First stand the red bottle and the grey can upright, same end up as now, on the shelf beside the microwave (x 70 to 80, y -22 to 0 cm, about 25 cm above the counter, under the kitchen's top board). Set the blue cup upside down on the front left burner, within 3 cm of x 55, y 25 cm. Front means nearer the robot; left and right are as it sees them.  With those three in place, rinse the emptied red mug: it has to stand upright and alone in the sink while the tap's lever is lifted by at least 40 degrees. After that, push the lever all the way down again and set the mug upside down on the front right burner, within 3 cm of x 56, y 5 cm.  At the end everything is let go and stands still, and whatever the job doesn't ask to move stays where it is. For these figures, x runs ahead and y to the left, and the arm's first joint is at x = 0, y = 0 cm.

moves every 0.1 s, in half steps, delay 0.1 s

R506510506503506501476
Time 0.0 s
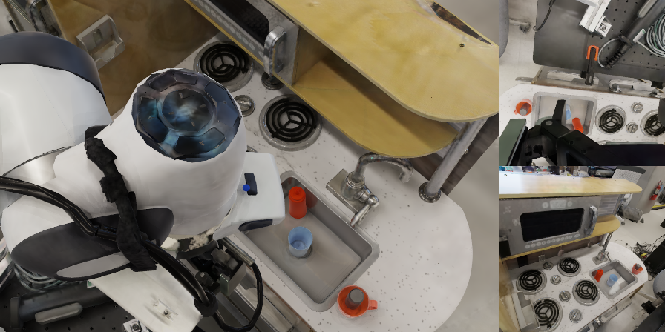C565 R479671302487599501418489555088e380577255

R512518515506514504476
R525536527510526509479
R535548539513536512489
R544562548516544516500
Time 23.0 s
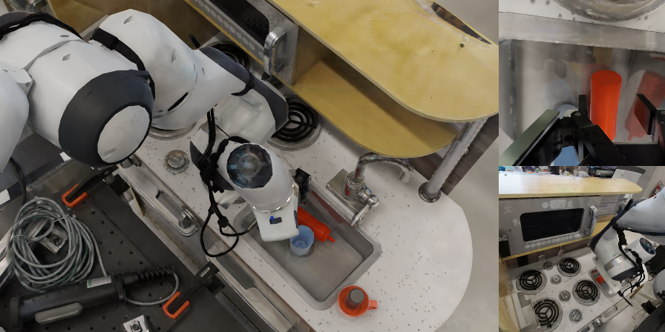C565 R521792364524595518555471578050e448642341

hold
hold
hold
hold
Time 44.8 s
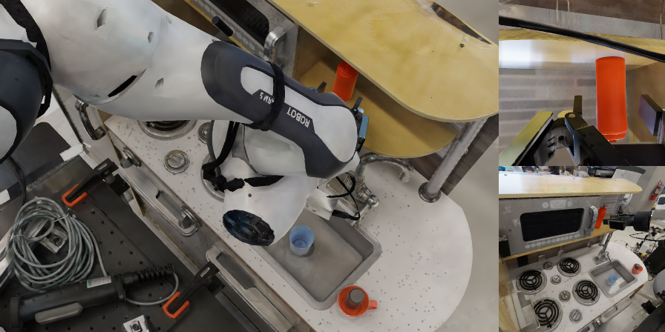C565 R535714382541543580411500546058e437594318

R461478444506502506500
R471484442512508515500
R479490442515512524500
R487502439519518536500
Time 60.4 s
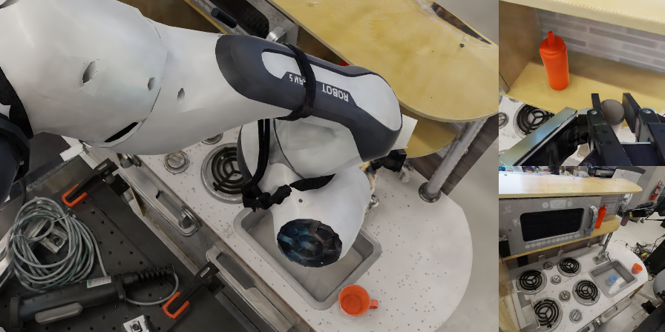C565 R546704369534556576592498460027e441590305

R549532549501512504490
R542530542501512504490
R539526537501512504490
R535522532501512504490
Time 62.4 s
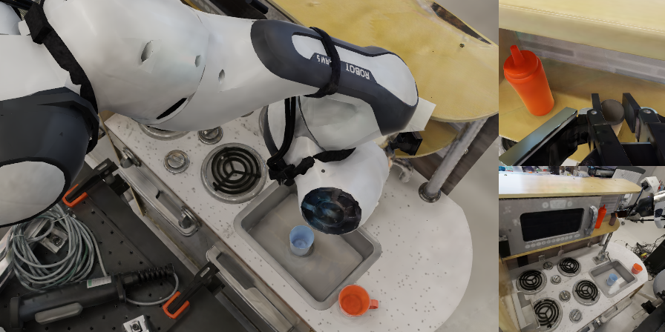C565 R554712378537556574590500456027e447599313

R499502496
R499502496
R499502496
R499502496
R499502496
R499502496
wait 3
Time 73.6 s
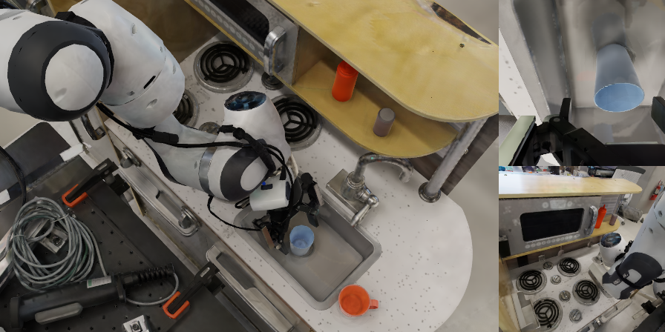C565 R523789348530589465573503569078e436643349

R519530506505498496500
R517526507
R515522507
R515522507
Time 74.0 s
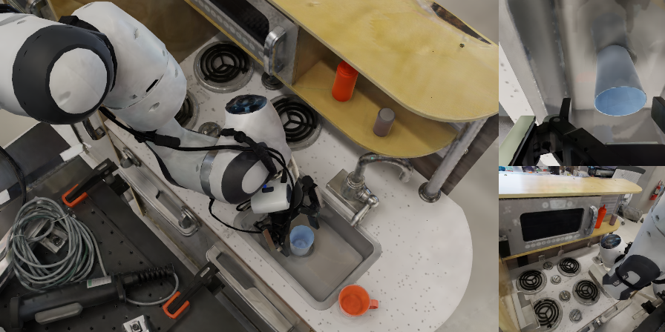C565 R524790347530589465573503569078e436644349

R513520508
R512520504
R510516503
R505508502
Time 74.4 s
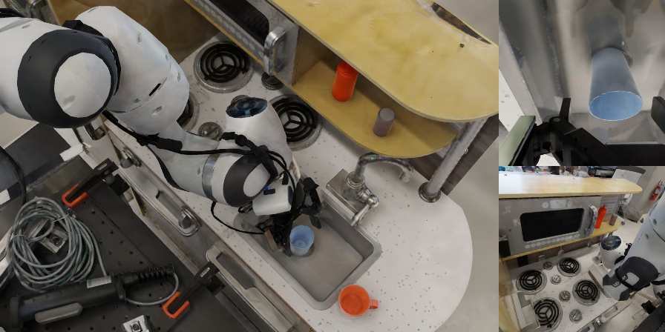C565 R525792348531589467572501570078e437646349

R501502504
R499498503
R497496503
R496496499
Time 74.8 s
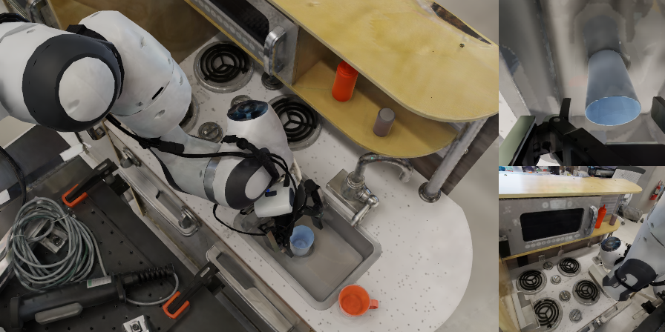C565 R526793348532589467572500570078e438647349

R496496499
R496496499
R496496499
R496496499
R496496499
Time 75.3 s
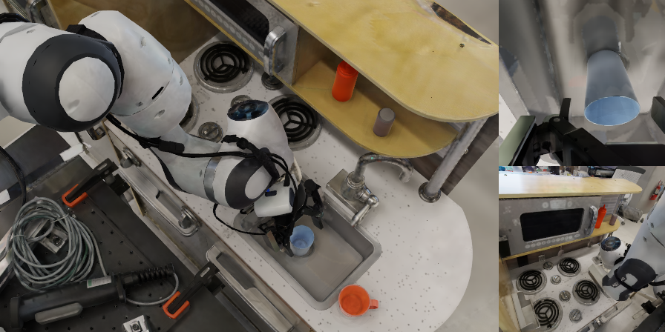C565 R526793349532589467572500569078e437647349

R496496499
R497496497
R497496497
R497496497
R497496497
R497496497
R499496496
R499496496499500503460
R499496496498500501460
R499496496498500501460
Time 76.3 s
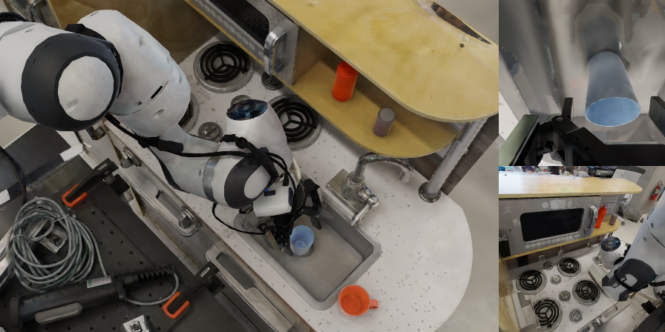C565 R526793349532589467572500569066e437647349

R499498498498500501460
R499498498498500501460
R502500499500500500460
R502500499500500500460
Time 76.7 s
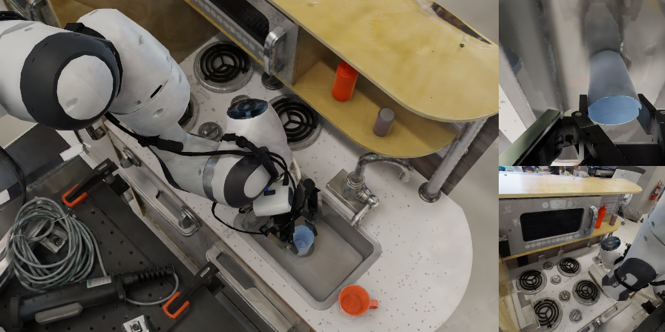C565 R525793348531589467573500569049e437647349

R502500499500500500460
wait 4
R501472504504498505490
R501444508510498511490
R496408514517498519490
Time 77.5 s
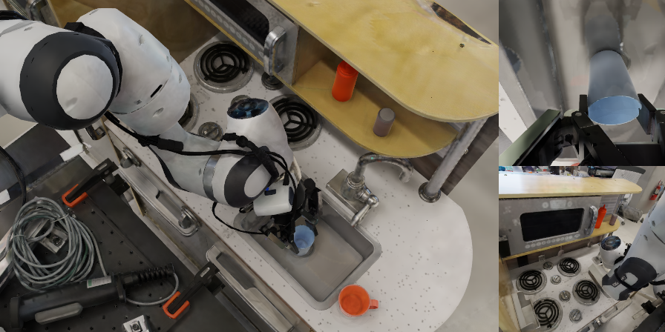C565 R526791348531589467572501570049e438643347

R492382520526500527490
R478390527533500535490
R465406533539500539490
R456434537542498542490
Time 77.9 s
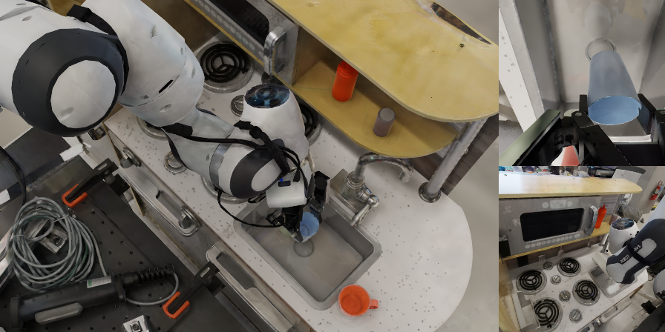C565 R525776352519596479571502570049e445629339

R452458538542498542490
R450476539542498540490
R452488538541498539490
R454494539539498539490
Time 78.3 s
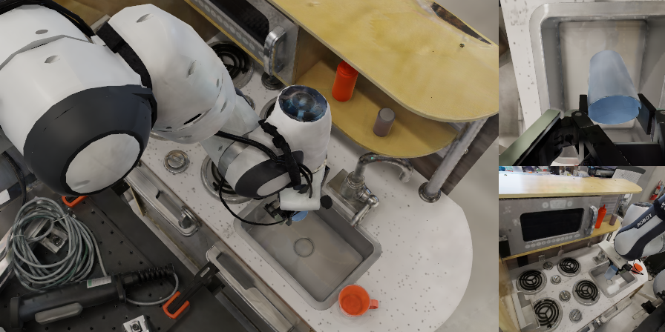C565 R518771358497600499570502571049e455618322

R456496539539498537490
R463496540539498537490
R468496543540500537490
R474498545540500537490
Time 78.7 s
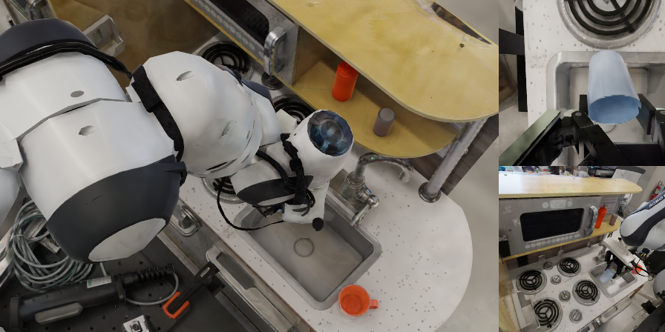C565 R509769362477596517568503573049e463618309

R478504546541502539490
R481510547541502539490
R483514548541504539490e550578444
R484516550541504539490e546586450
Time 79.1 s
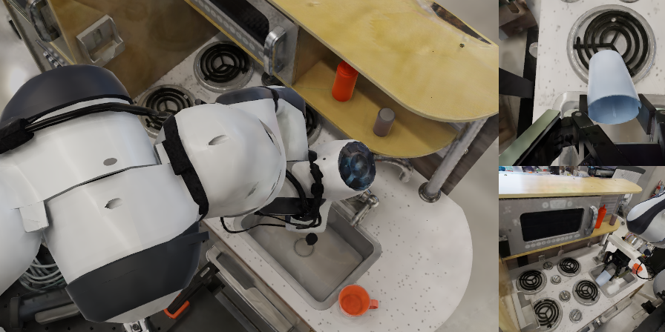C565 R502766368458584534566502575049e469622299

R484516550539504539490
R486526550539504537490
R489536548538506535490
R499548539530506530490
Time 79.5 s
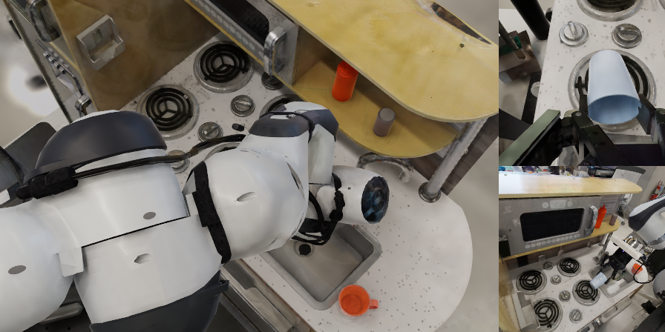C565 R496766373443567547564501577049e474631294

R508556529523508522490
R514556523516508516490
R516550520510508511490
R518540515508506510490
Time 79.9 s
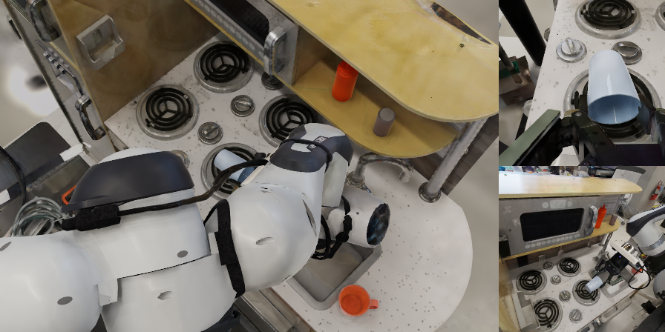C565 R493772376437557553564499577049e477642291

R519536512505506507490
R522534507504506505490
R520536503501506504490
R518538502501506504490
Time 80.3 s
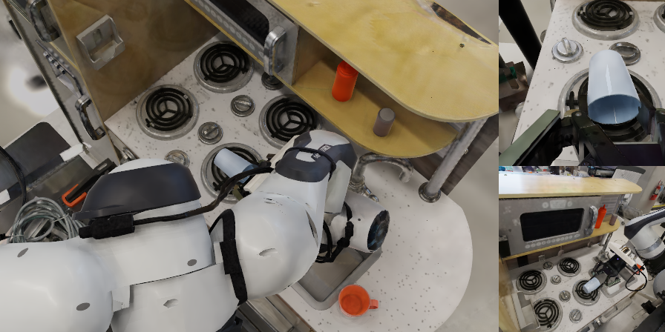C565 R494774378436554555564498577049e477647291

R517534500499506503490
R517528500499506503490
R516524498499506503490
R516520498
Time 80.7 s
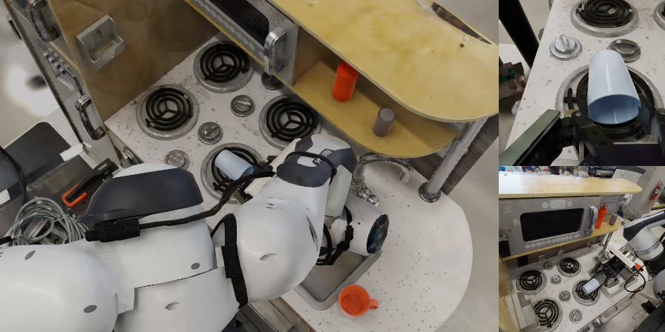C565 R494776378436553556565498576049e477649292

R516520498
R516520498
R512518498
R508514497
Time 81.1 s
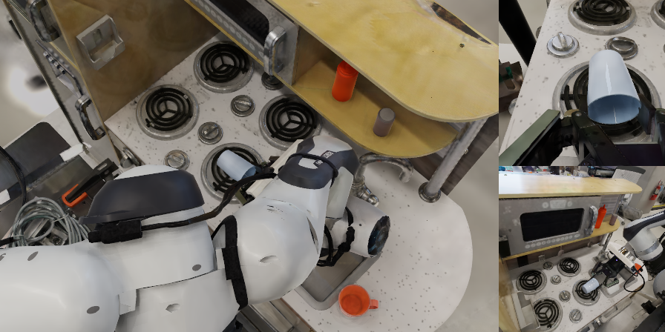C565 R495778378437553557565498576049e477651291

R505508496
R503502497
R503502497
R501502497
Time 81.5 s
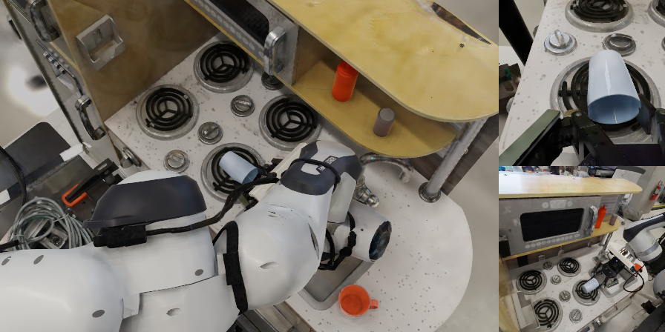C565 R496778378437552557567499575049e477652291

hold
hold
hold
R499502498497498499529
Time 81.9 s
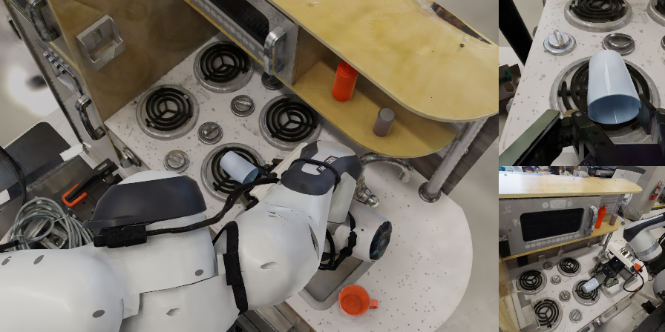C565 R496778378437552557567499574049e477652291

R499502498497498499529
R499502498497498499529
R500500500499498498522
R499498503495500493513
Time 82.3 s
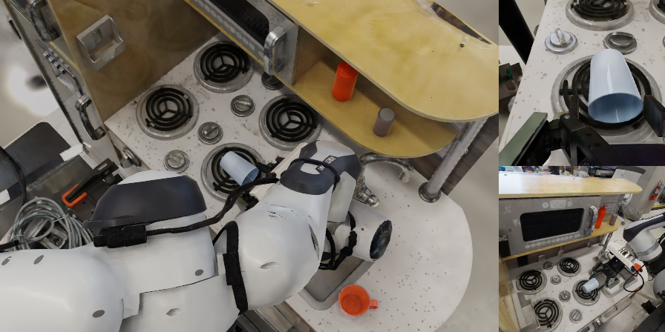C565 R496779378436552557566500575073e477652291

R499498504492500488505
R493496505483500481500
R484492503474498475500
R479484501468496469500
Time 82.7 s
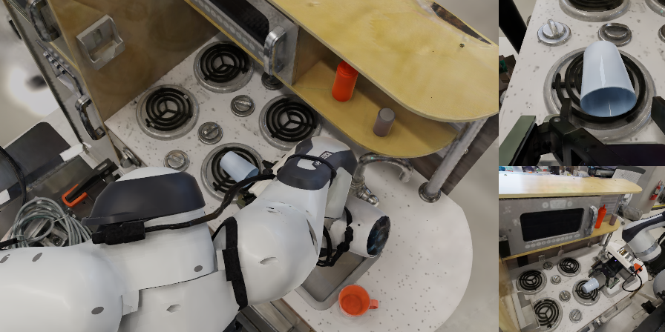C565 R498781379442560555568498573078e477649294

R478480497464496464500
R477478489459496461500
R476480481458496460500
R477480476458496460500
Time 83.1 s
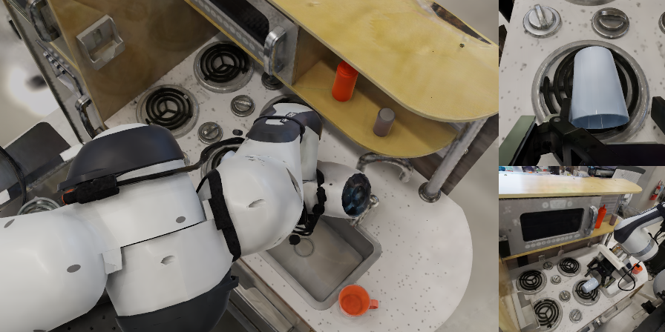C565 R497781383454577544567498574078e473640302

R478482474458496460500
R480482473458498460500
R482482472458498460500
R484482474458498460500
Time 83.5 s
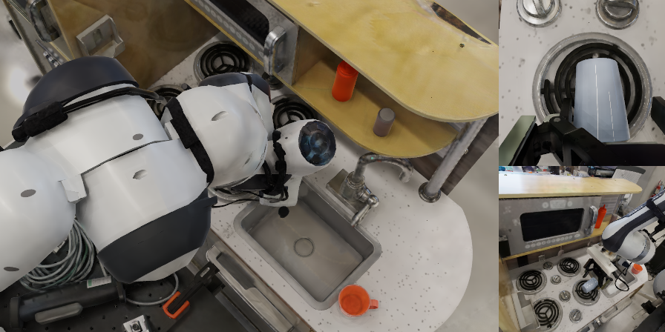C565 R495781384471592528566498575078e465630316

R487482475460500459500
R490482478462500458500
R492484477462500458500
R495484479462500458500
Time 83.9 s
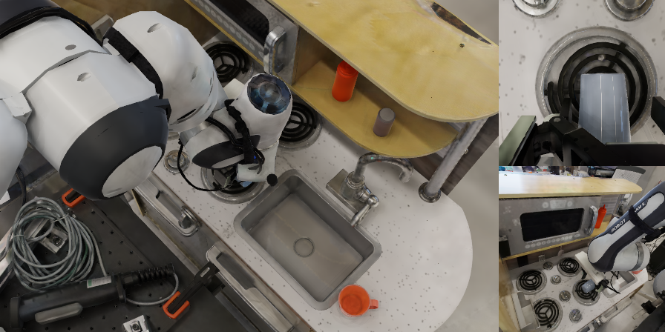C565 R493782384490599509565500576078e450626332

R495484480462500458500
R498486482465500461500
R500490483468500463500
R503498480472502469500
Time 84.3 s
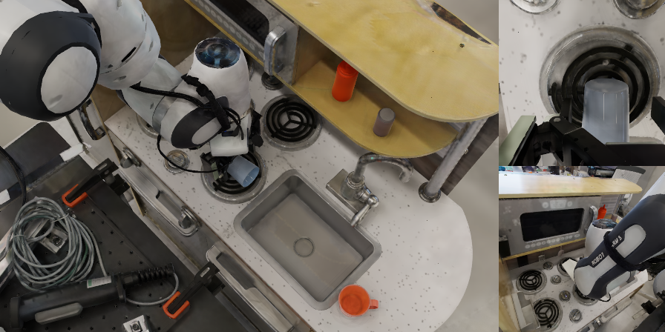C565 R491780385510599492565500576078e432626346

R507500476476502474500
R511500477484502484500
R515498478488502491500
R516496479493502498500
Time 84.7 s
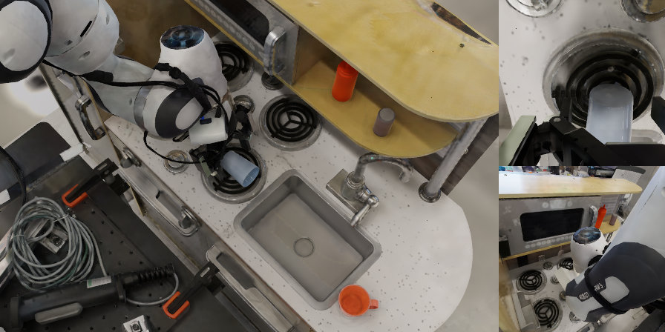C565 R490781384521596484565499576078e421629352

R517494481
R514494485
R511496488
R507496491
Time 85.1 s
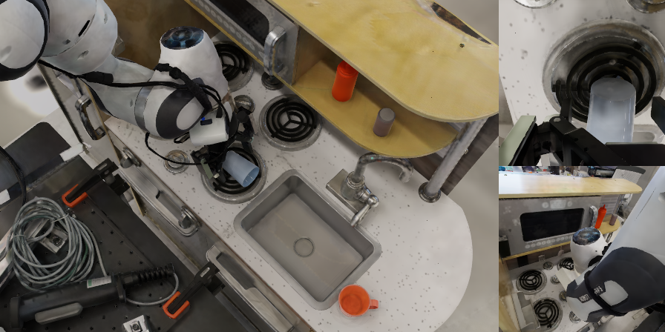C565 R491781383521596482565500576078e421629353

R504498494
hold
hold
hold
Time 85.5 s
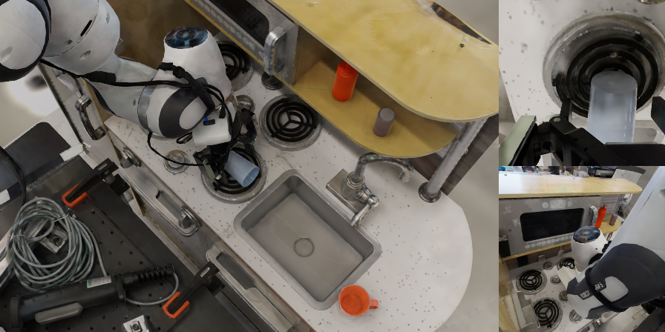C565 R492780382521596481566501575078e421629352

hold
R496500501
R496500501
R496500501
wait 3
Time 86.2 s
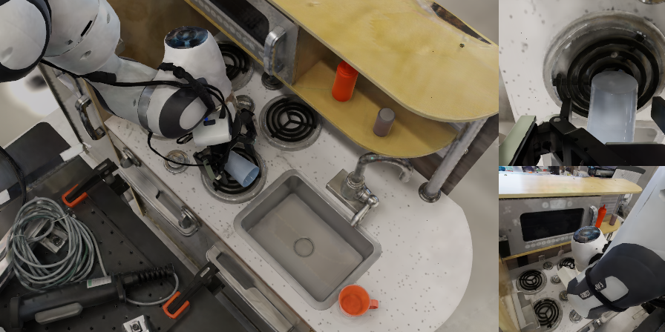C565 R492780382521596481565501576078e421629352

hold
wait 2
R500498500502500499460
R500498500502500499460
R499498503502500499460
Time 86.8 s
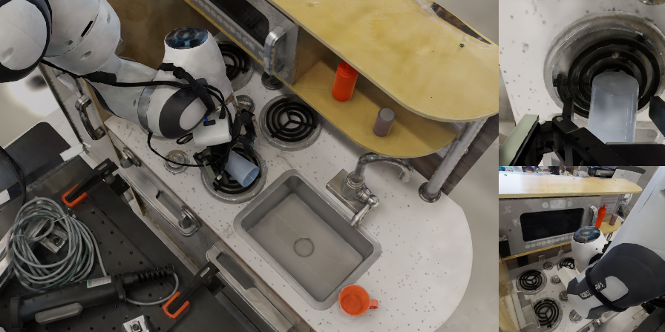C565 R492781382520596481565501576065e421629352

R499498503502500499460
R499498503502500499460
R500498500502500499460
R500500500500500500460
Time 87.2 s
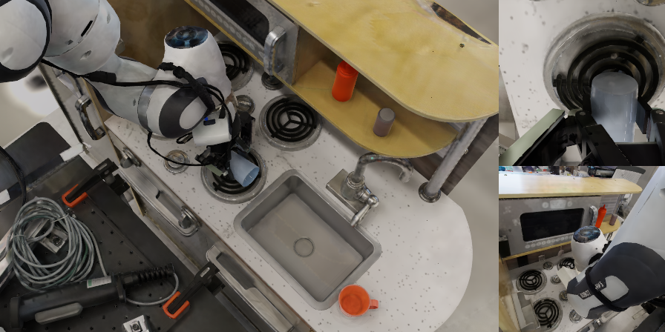C565 R492780382520596481565501576043e421629352

R499500498500500500460
R499500498500500500460
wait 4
R497490499506500504490
R496478499512502509490
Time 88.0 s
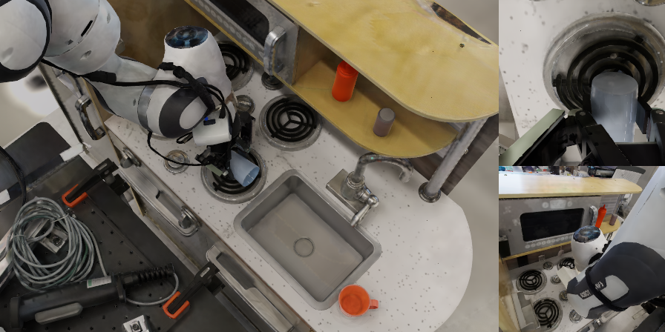C565 R492780382520596482565501576043e423628351

R492460501519504519490
R487444500526504527490
R477438508535506534490
R469438513539506537490
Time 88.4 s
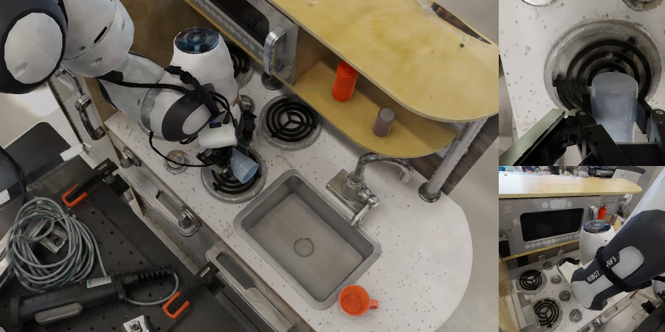C565 R491776384510599493566499575043e431622345

R455452522541506539490
R445466530539506539490
R437484537539506539490
R432496541537506538490
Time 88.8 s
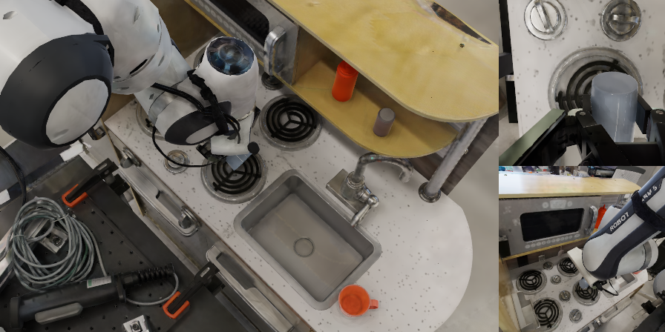C565 R486768389490599514568496573043e446614330

R431504544537508538490
R429510544537508540490
R429516546537508540490
R429522546538508542490
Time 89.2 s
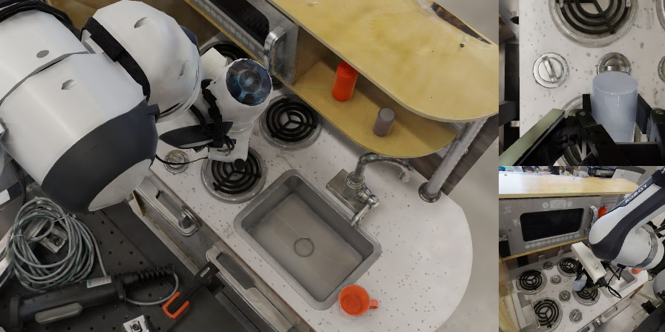C565 R477765396474590534570493571043e457616317

R430524548537508544490
R429524552537508546490
R430522559538508548490
R433522564540508547490
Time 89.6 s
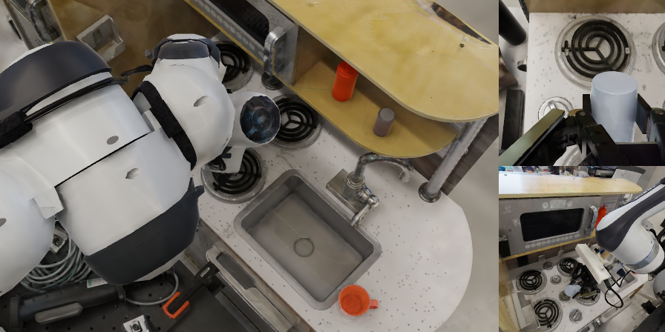C565 R468764402459576550572493569043e468625306

R432522566541508549490
R432522566541510549490
R432522566541510549490
R436522565540510547490e524640472
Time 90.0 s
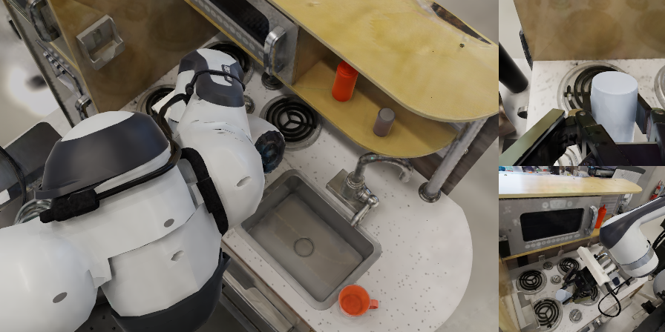C565 R460763409447556564574494567043e475638297

R448522552531508540490e515614488
R459532546528508539490
R466538542526508538490
R472536535522506533490
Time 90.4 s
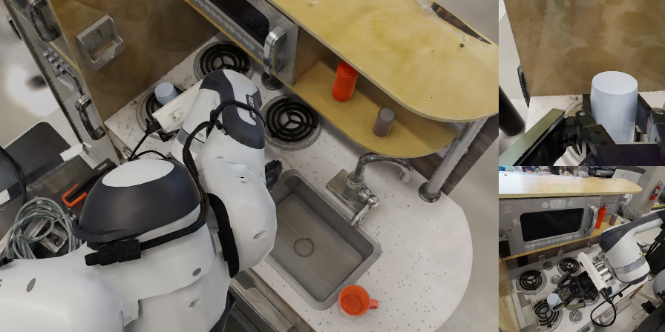C565 R455763415441537572576494565043e477651293

R478542527516506528490
R482544521513506525490e491574522
R483544517510504522490e489562529
R481544513507502519490
